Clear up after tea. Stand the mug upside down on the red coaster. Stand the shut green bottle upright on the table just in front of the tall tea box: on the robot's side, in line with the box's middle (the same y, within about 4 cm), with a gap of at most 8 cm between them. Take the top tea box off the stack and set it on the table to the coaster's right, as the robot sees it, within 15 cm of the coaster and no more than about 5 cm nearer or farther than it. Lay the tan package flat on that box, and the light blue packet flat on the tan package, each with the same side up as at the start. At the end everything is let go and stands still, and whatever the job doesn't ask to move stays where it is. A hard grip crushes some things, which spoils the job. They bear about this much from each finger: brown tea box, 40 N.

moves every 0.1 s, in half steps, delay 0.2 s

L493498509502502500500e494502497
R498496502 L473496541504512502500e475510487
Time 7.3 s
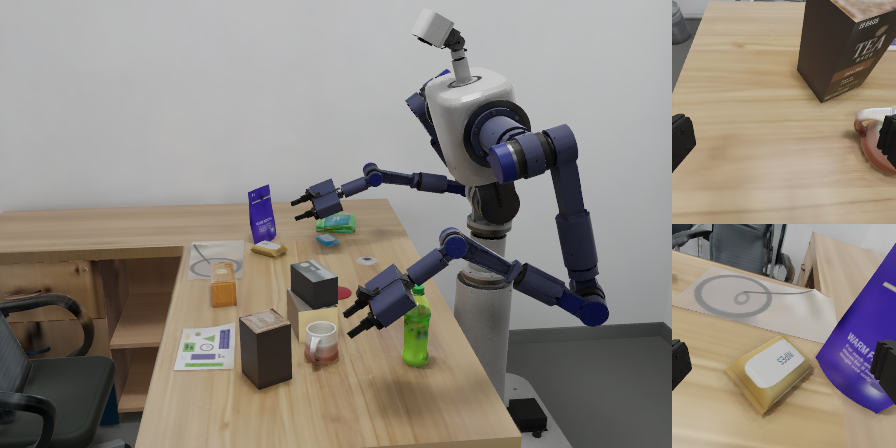C521 R464695801407536491481474595082e615680834 L505689591421561494491498600082e641681599

R498496502 L451486579506524505500e450518475
L436478612509534507500e424524462
L431470640509542507500e403524451
L435464656505550507500e381522445
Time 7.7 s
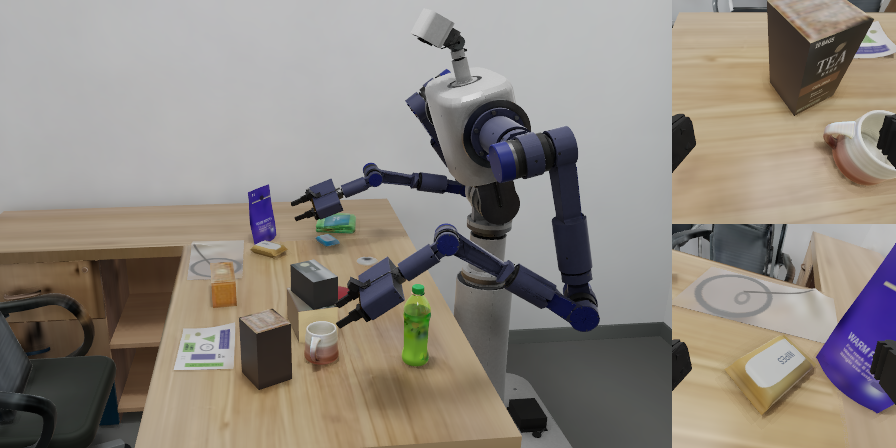C521 R464695801407536491481474595082e615680834 L498686602419559506503494600082e634684595

L445466663501554506500e366512440
L461472661498556502500e356500435
L478482649492558499500e350486434
L491492628486556497500e352470434
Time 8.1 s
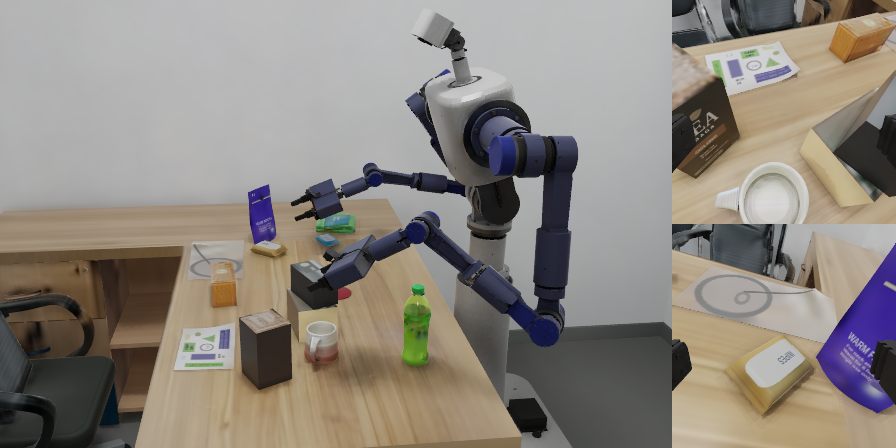C521 R464695801407536491481474595082e615680834 L486679636425555537539491592082e610687584

L501506601483552494500e358456435
L509518571479546492500e370446438
L510526541477538490500e383438443
L506528517477532490500e401434451
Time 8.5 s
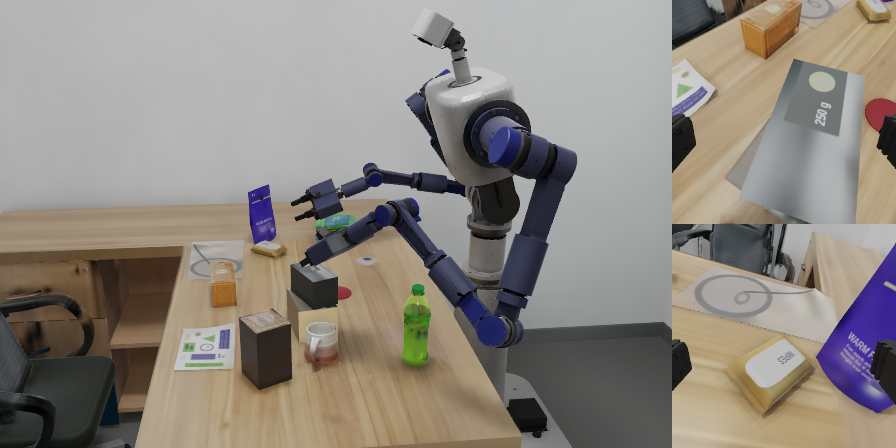C521 R464695801407536491481474595082e615680834 L486678661447562558572497570082e581680571

L504526498477524490500e418438459
L501524490481516490500e435444467
L499518486485512492500e454456475
L499512488490506495500e475474485
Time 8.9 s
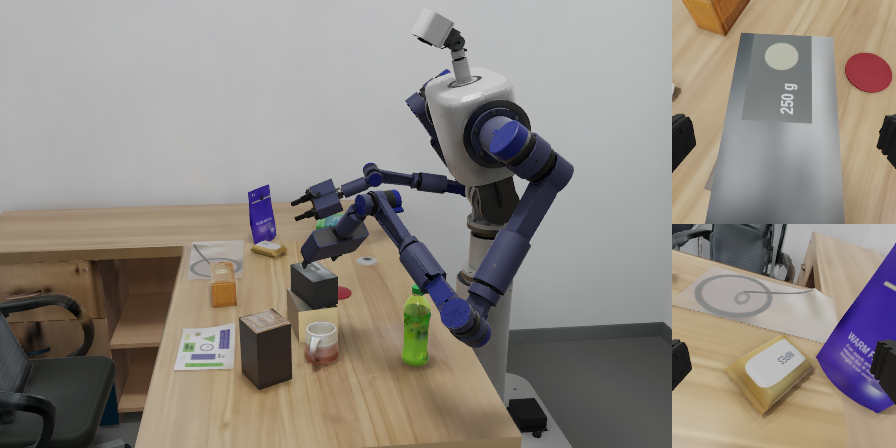C521 R464695801407536491481474595082e615680834 L488683666465574557585500553082e561669562

L499508494e491490493
L500506498
L500504498
L500504498
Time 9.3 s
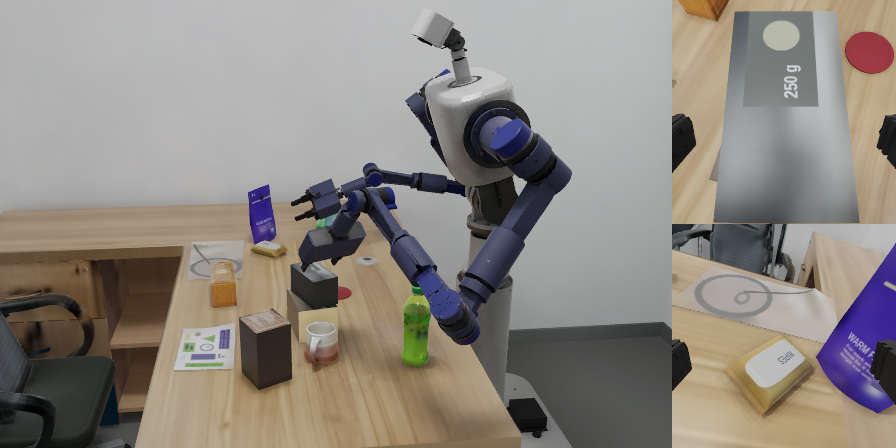C521 R464695801407536491481474595082e615680834 L488685664469578555587500549082e556664559

L500504498
L500506498
hold
hold
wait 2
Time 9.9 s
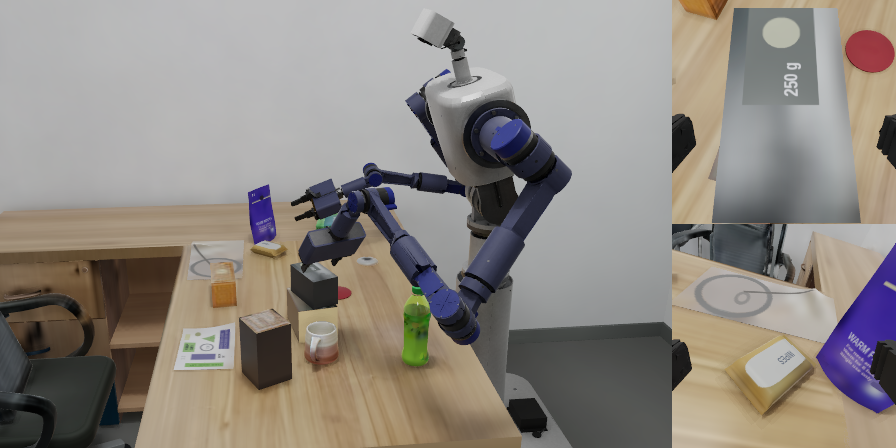C521 R464695801407536491481474595082e615680834 L488685664469578554587500549082e556664559

L498510504
L495520506
L495524508
L495524510
L495522512
L493520513
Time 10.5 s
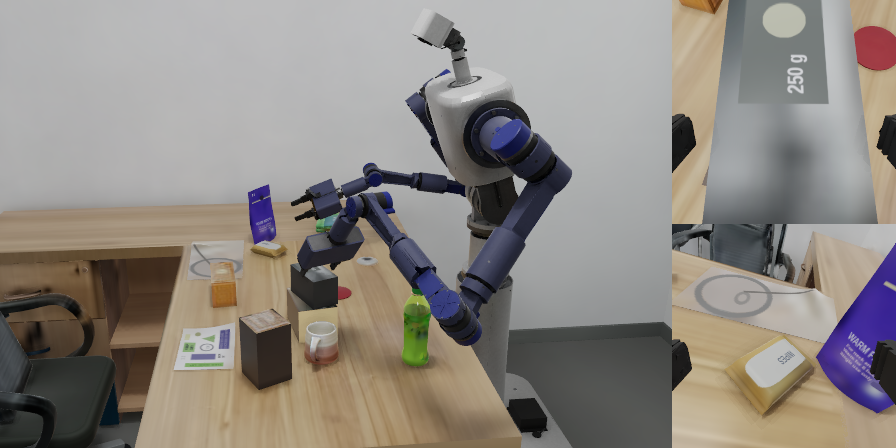C521 R464695801407536491481474595082e615680834 L487689665469578554587500549082e556664560

L493520513
L492520515
L492520515
L495520514
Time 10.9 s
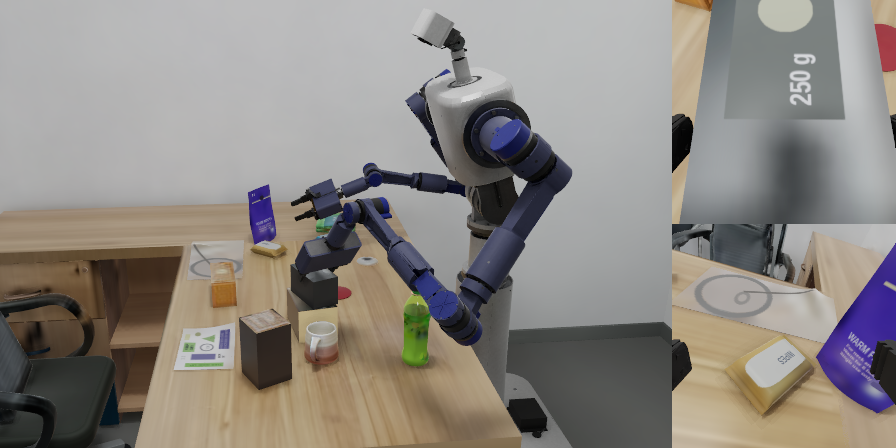C521 R464695801407536491481474595082e615680834 L485694668469578554587500549082e556666562

L497514510
L497508506
L498502502500502502495
L500500500500502502495
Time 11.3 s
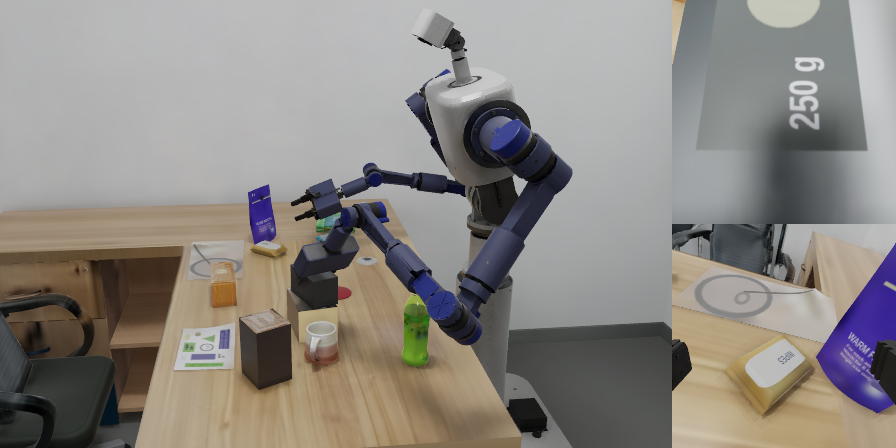C521 R464695801407536491481474595082e615680834 L484697670469578554587500549082e556667564

L500500500500500500491
L500502500500500500491
L500500500500500500491
L500500500500500500491
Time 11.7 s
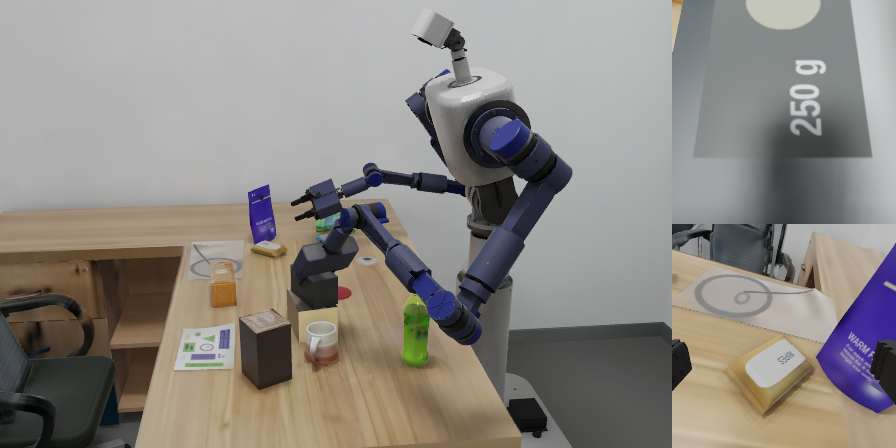C521 R464695801407536491481474595082e615680834 L484697670469578554587500549074e556667564

L500500502500500500491
L500500500500500500491
L500500500500500500491
L500500500500500500495
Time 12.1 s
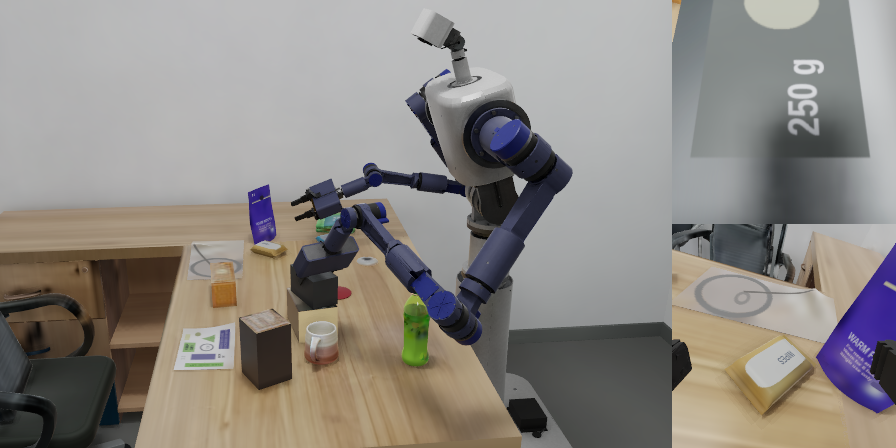C521 R464695801407536491481474595082e615680834 L484697670469578554587500549068e556667564

L500500500500500500495
L500492500500500500495
L500484500500500500505
L501466508500490500500
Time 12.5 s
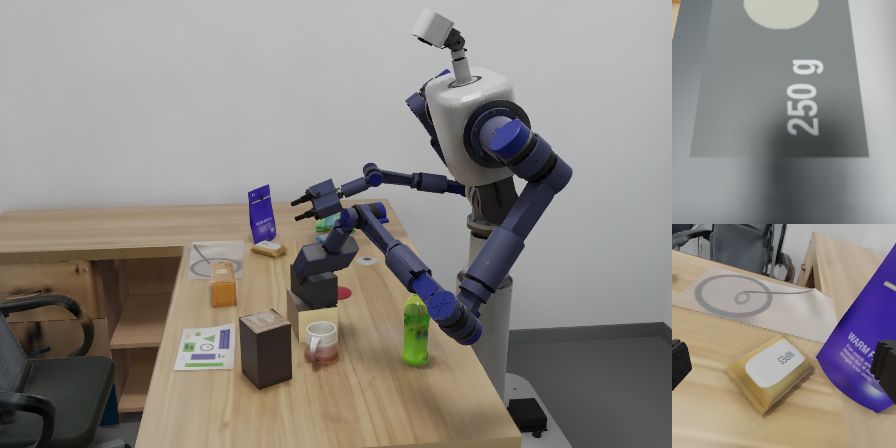C521 R464695801407536491481474595082e615680834 L484697670469578554587501549068e556667564

L502454516500480500500
L504440535500484502500
L505430547500492502500
L506424559
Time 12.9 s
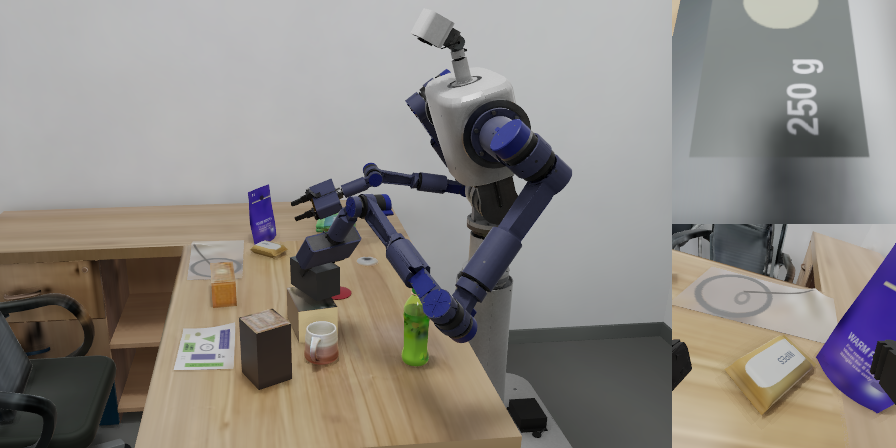C521 R464695801407536491481474595082e615680834 L485690673465579551582500557068e553667568

L507426563
L504456537
L501486510
hold
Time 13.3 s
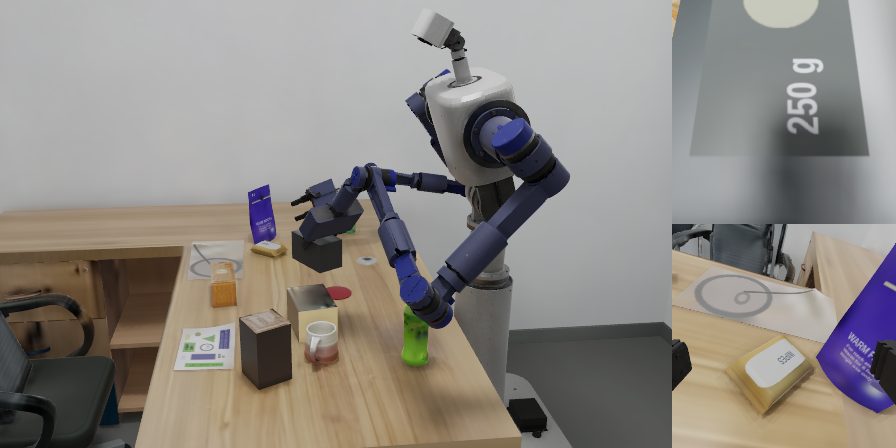C521 R464695801407536491481474595082e615680834 L486676683463578550581501559068e543664578

hold
hold
L500508516502500498500e495500510
L500530556503496492500e484498535
L505558605501492488500e469494567
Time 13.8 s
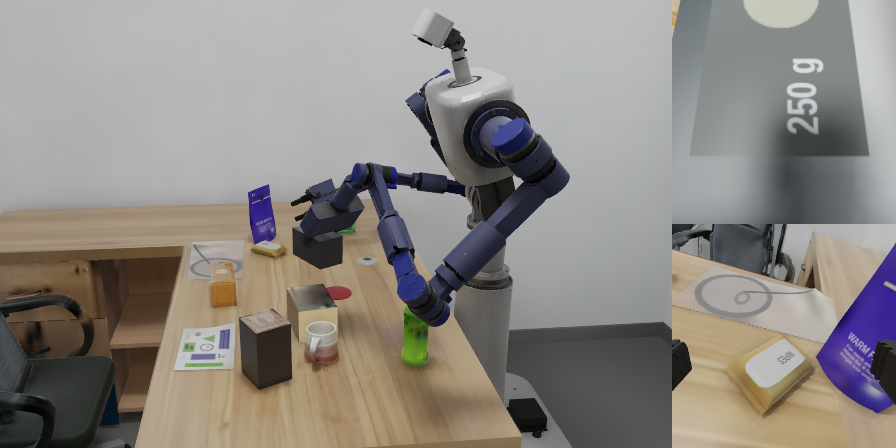C521 R464695801407536491481474595082e615680834 L486675684463578550581500558068e541664581

L513582646499492486500e461490598
L522596669499490488500e459484618
L531602678499490494500e464476633
L534600673496490502500e473468640
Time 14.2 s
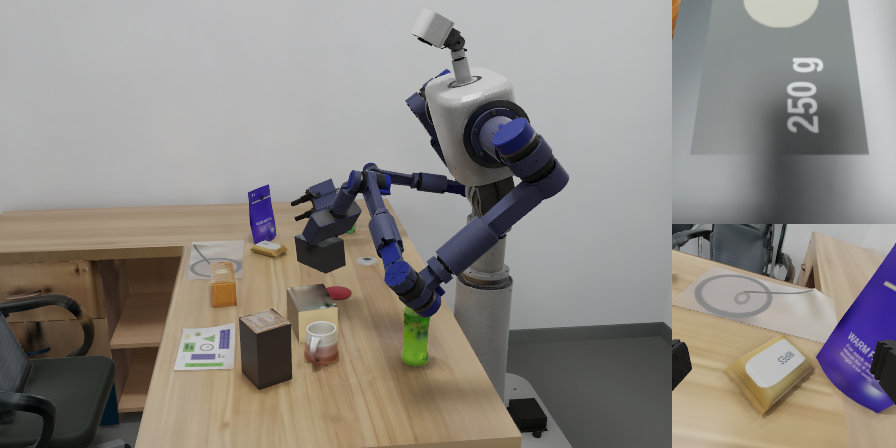C521 R464695801407536491481474595082e615680834 L488690708468581549577492564068e536662595

L532590656495492508500e483464641
L526570637497494514500e494462630
L515548610500496516500e503464609
L508528581501498514500e506470581
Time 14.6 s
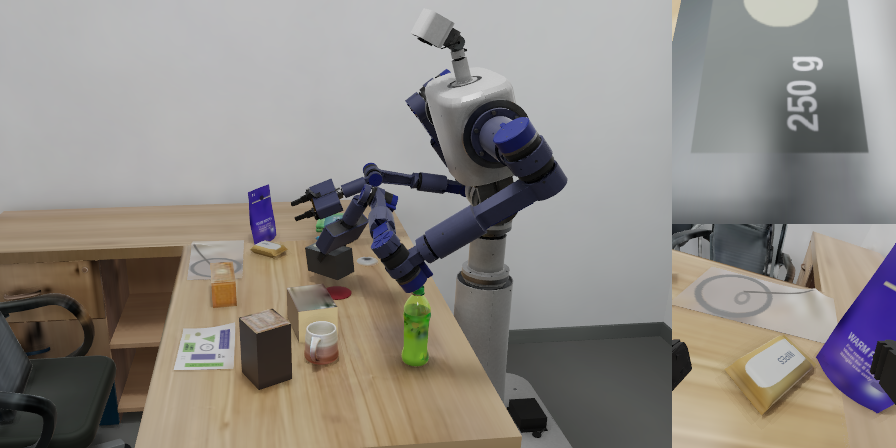C521 R464695801407536491481474595082e615680834 L494711742463582544571494570068e531656623

L503514547501500508500e505480549
L504502521e502492518
L500500504
hold
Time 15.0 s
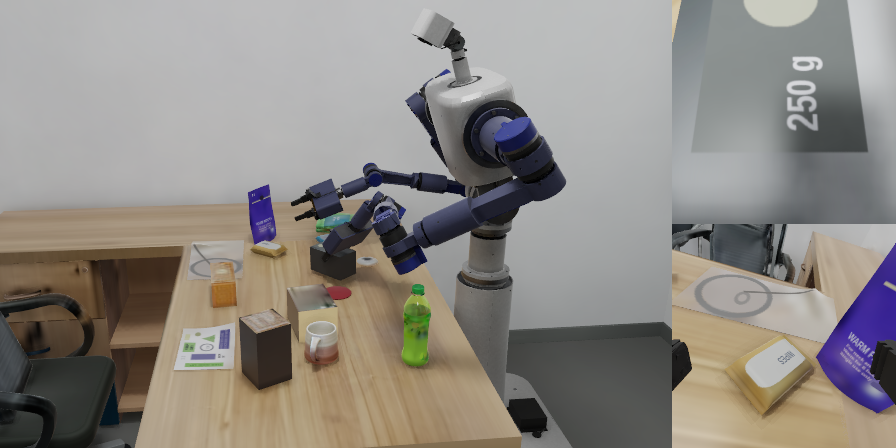C521 R464695801407536491481474595082e615680834 L496717757457579544570499571068e532651638

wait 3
L500502500
L500504500
L500506500
L500506500
L500506500
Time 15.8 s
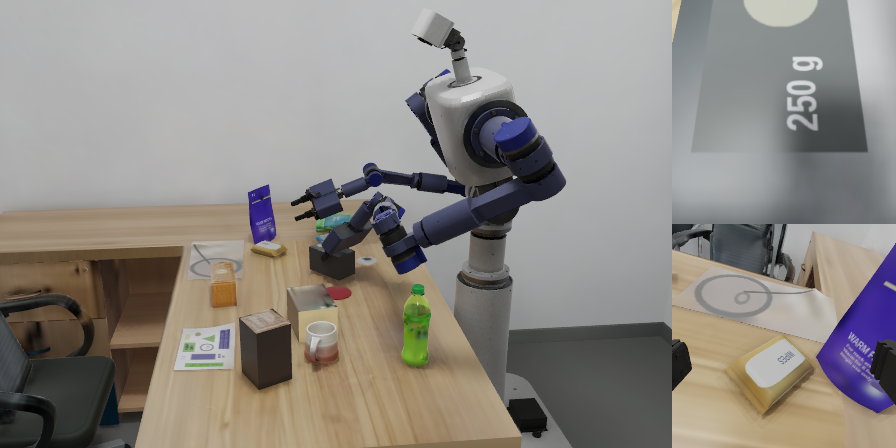C521 R464695801407536491481474595082e615680834 L496717757457579544570499571068e532651638

L500504500
L500504498
L500506498
L500506500
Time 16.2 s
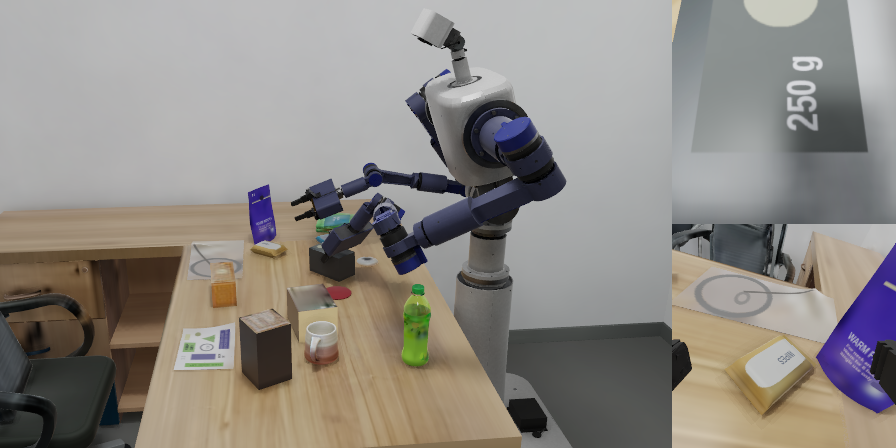C521 R464695801407536491481474595082e615680834 L496718757457579544570499571068e532651638

L500506500
L502506500
L502506500
L500506500
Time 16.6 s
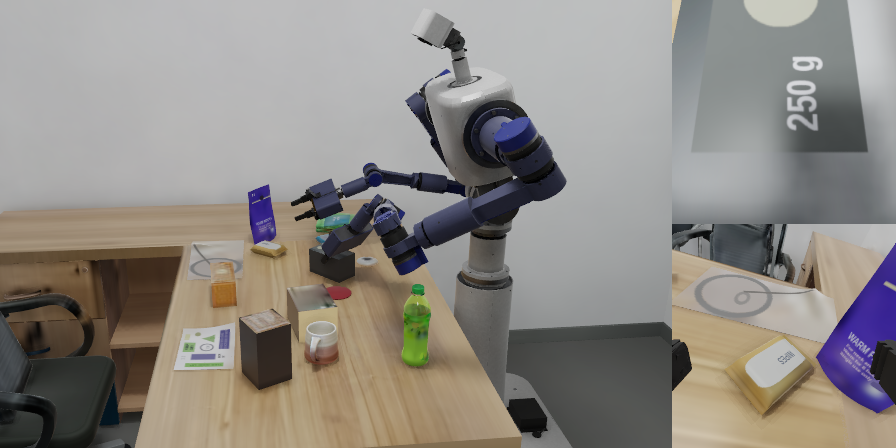C521 R464695801407536491481474595082e615680834 L496719757457579544570499571068e532651638

L500506498498498502500
L500506498
L500506500
L500500500
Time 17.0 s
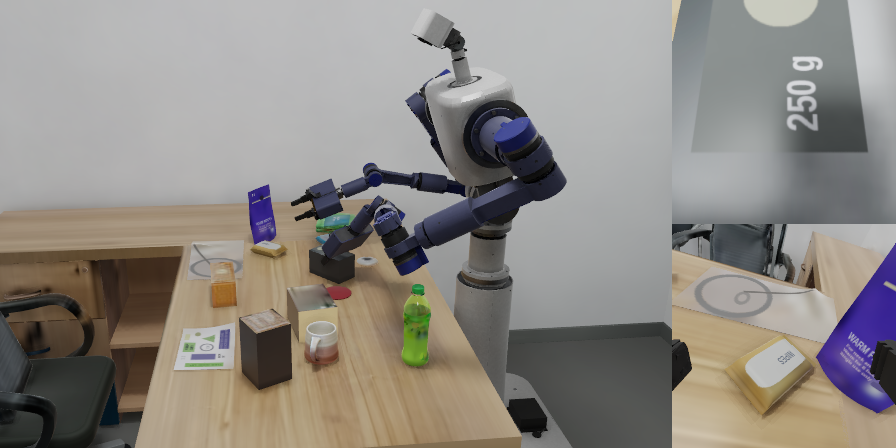C521 R464695801407536491481474595082e615680834 L496720757456578543570500571068e533652639

L500500500
hold
hold
L500502500500500500515
L500502500500500500515
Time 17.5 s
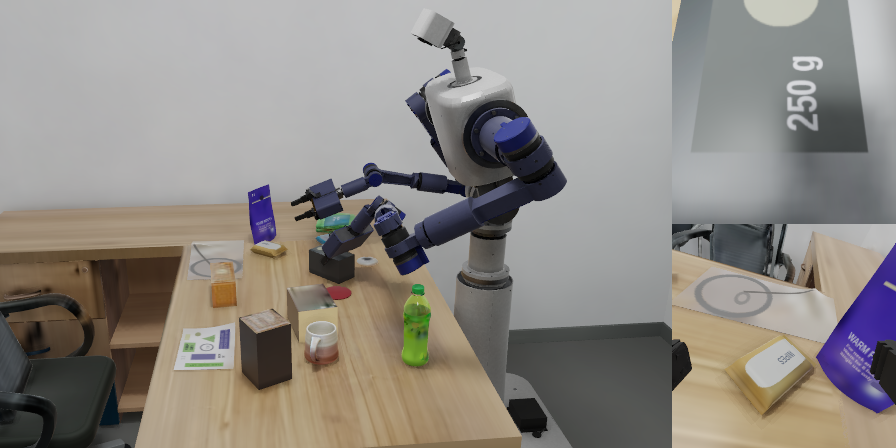C521 R464695801407536491481474595082e615680834 L496720757455578543570500572068e533652639

L500500500500500500508
hold
hold
hold
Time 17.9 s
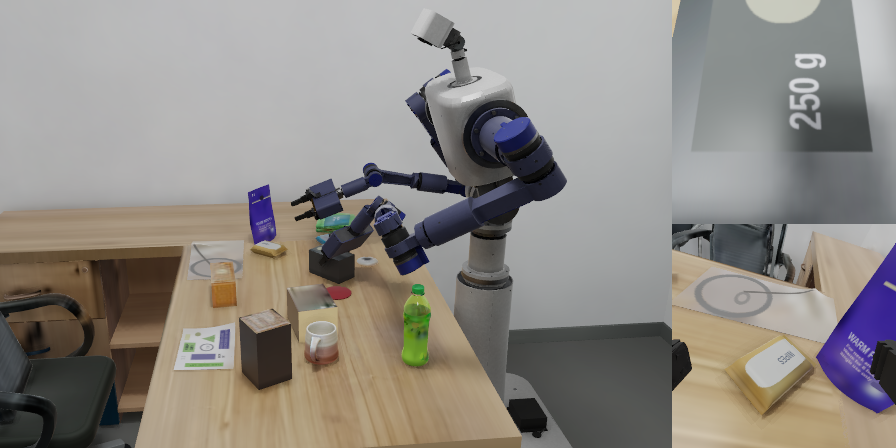C521 R464695801407536491481474595082e615680834 L495720757455578543570500572082e533652639

L504492496
L509484491
L518470484
L523456476
L517442454
L507436434
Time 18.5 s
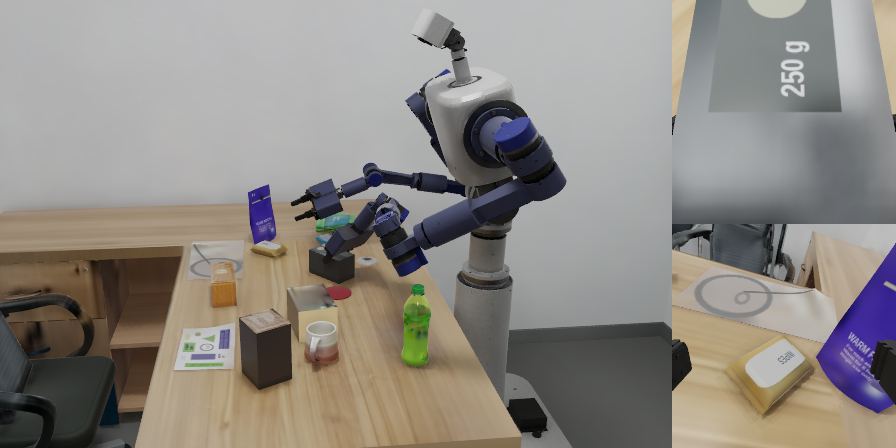C521 R464695801407536491481474595082e615680834 L499716754456579543570500572082e531651635

L494434421
L489436414
L485438412
L485438412
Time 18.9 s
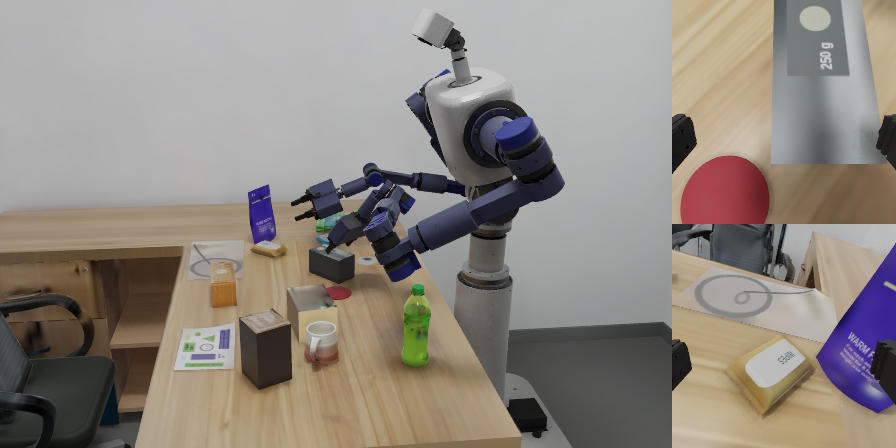C521 R464695801407536491481474595082e615680834 L501703741456579543570500571082e526649623

L489464449
L494490485
hold
hold
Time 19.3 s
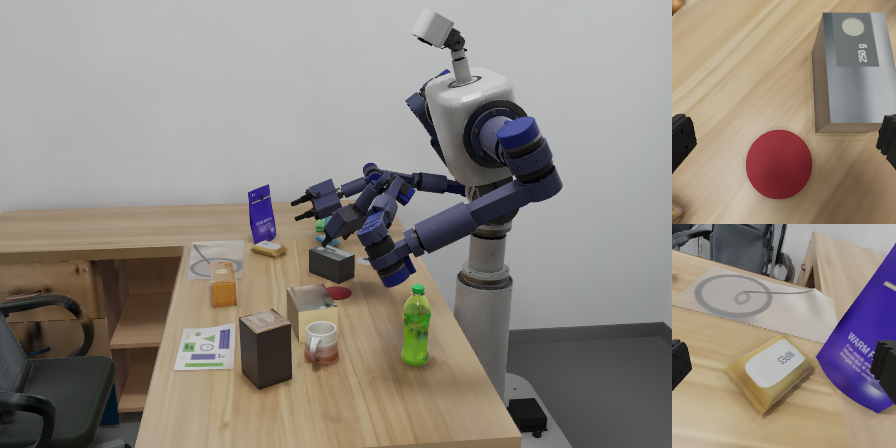C521 R464695801407536491481474595082e615680834 L498693727455578543569500572082e522647609

L492504477498494496500e504506484
L471514416497478486500e514522447
L451526340497460474500e533538399
L449540275494446463500e555548363
L468546233492440459500e574548347
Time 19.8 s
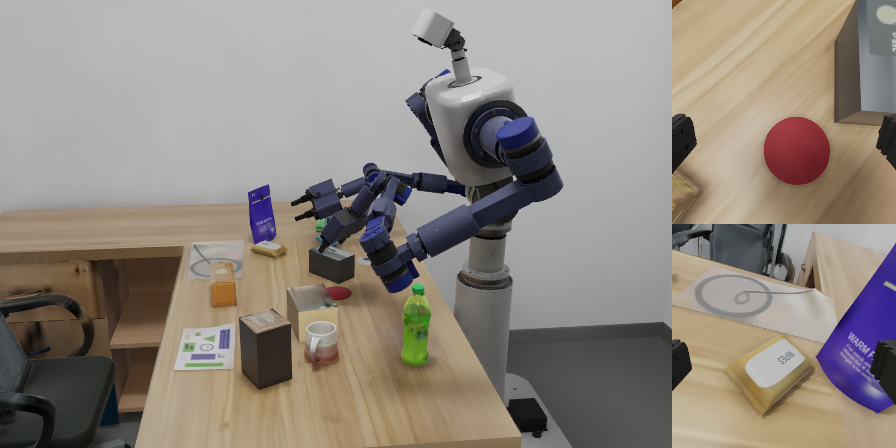C521 R464695801407536491481474595082e615680834 L494695715457582537561497579082e525649601

L495542222490440459500e591538347
L519532241488448463500e593524365
L532518292491460473500e582512394
L526510370494476483500e555504433
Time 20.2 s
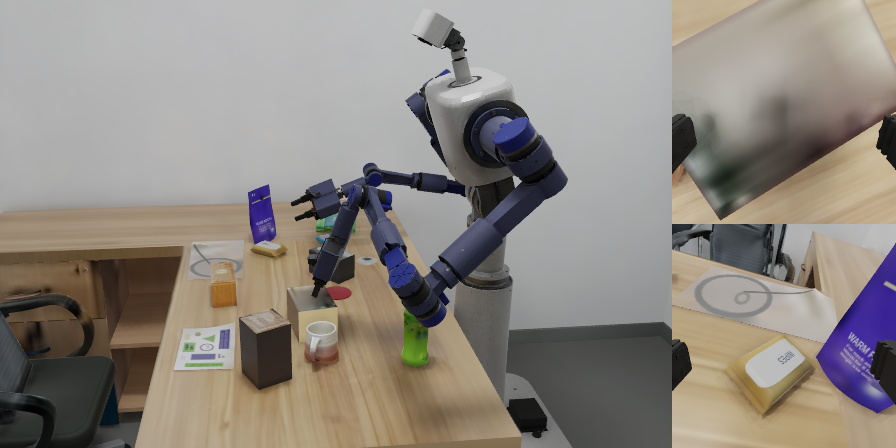C521 R464695801407536491481474595082e615680834 L489703661471594516522490597082e539658573

L511504449497490494500e523500474
L503500490
hold
hold
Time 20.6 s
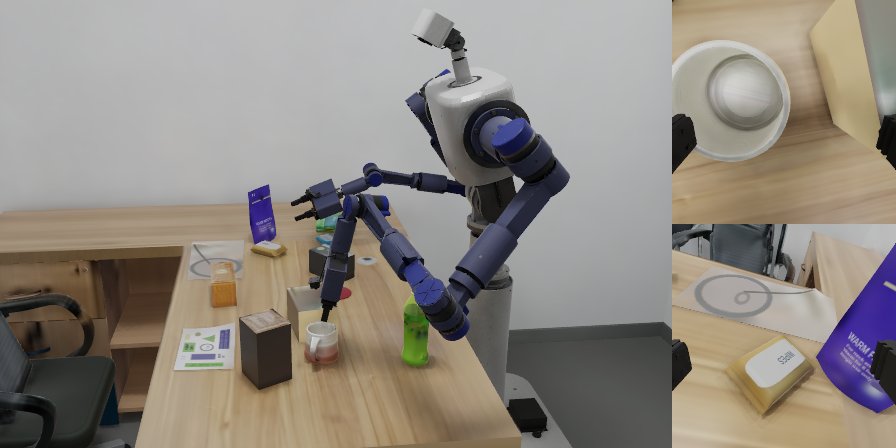C521 R464695801407536491481474595082e615680834 L492704639479597508506493600082e549659560

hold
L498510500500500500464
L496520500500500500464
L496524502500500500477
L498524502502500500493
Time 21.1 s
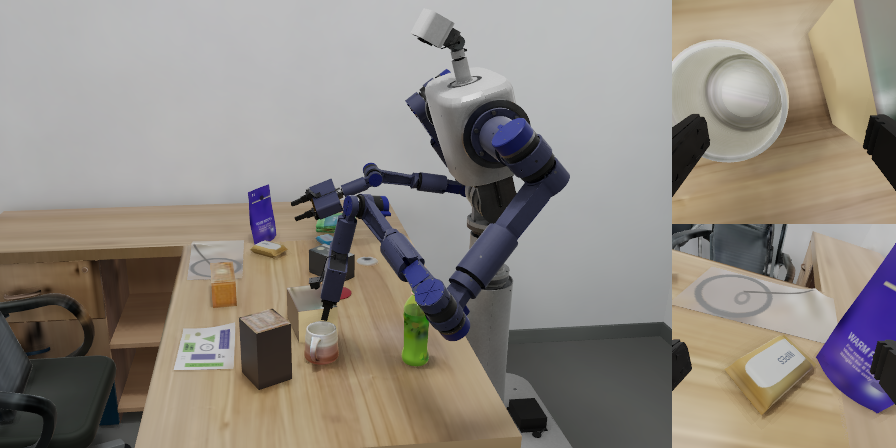C521 R464695801407536491481474595082e615680834 L492705639479597509506492600061e549659560

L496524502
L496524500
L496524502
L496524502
